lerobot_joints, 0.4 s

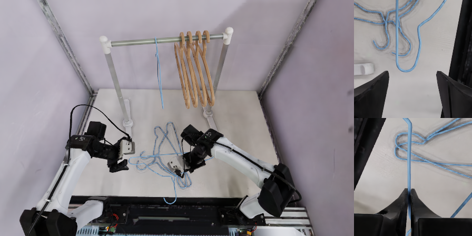R joints 46 88 73 -67 -23 -74, 177 -75 147, -19 36 -91, 85 52 3, 3. L joints -4 66 59 -71 42 74, 194 207 181, 12 -68 -72, -99 -15 -2, 66. Camera -116 -4 958, 57 0 -82, 1 -100 1
{"right_j1.pos": 45.6, "right_j2.pos": 88.4, "right_j3.pos": 73.2, "right_j4.pos": -67.1, "right_j5.pos": -23.5, "right_j6.pos": -74.5, "right_grip.pos": 3, "left_j1.pos": -3.9, "left_j2.pos": 65.7, "left_j3.pos": 58.5, "left_j4.pos": -70.9, "left_j5.pos": 41.7, "left_j6.pos": 73.9, "left_grip.pos": 76}

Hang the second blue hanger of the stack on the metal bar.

{"right_j1.pos": 45.4, "right_j2.pos": 88.1, "right_j3.pos": 72.7, "right_j4.pos": -68.3, "right_j5.pos": -24.9, "right_j6.pos": -74.5, "right_grip.pos": 0, "left_j1.pos": -10.9, "left_j2.pos": 65.6, "left_j3.pos": 51.4, "left_j4.pos": -57.4, "left_j5.pos": 40.8, "left_j6.pos": 64.4, "left_grip.pos": 76}
